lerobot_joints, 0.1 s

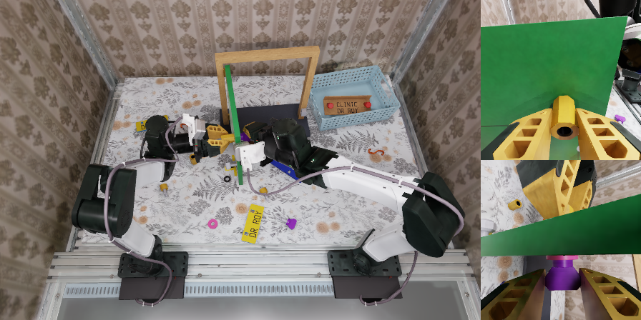R joints 48 82 53 6 1 -72, 307 23 226, 63 66 -40, 49 7 87, 34. L joints -11 89 36 53 73 4, 301 88 225, 12 -99 0, -99 -12 -4, 24. Camera -181 22 950, 49 3 -87, 0 -100 -3
{"right_j1.pos": 47.8, "right_j2.pos": 82.2, "right_j3.pos": 53.2, "right_j4.pos": 5.8, "right_j5.pos": 0.8, "right_j6.pos": -72.0, "right_grip.pos": 36, "left_j1.pos": -11.4, "left_j2.pos": 89.3, "left_j3.pos": 35.7, "left_j4.pos": 52.8, "left_j5.pos": 72.9, "left_j6.pos": 3.7, "left_grip.pos": 26}

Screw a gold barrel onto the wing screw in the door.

{"right_j1.pos": 47.8, "right_j2.pos": 82.2, "right_j3.pos": 53.2, "right_j4.pos": 5.8, "right_j5.pos": 0.8, "right_j6.pos": -71.9, "right_grip.pos": 0, "left_j1.pos": -11.4, "left_j2.pos": 89.3, "left_j3.pos": 35.7, "left_j4.pos": 52.8, "left_j5.pos": 72.9, "left_j6.pos": 2.5, "left_grip.pos": 0}
